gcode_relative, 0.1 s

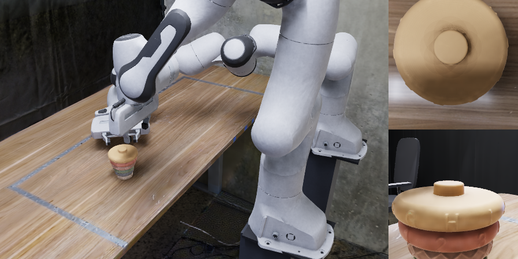R 571 197 69, -65 73 -21, 75 66 1, 77. L 436 275 181, -1 0 -100, 6 -100 0, 75. Camera -216 1042 757, 44 -75 -50, -86 -51 0

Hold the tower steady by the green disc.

T1 G91 G1 X0.0 Y0.0 Z0.0 A0.0 B0.0 C0.0 S78.0
T2 G91 G1 X0.0 Y0.0 Z0.0 A0.0 B0.0 C0.0 S78.0
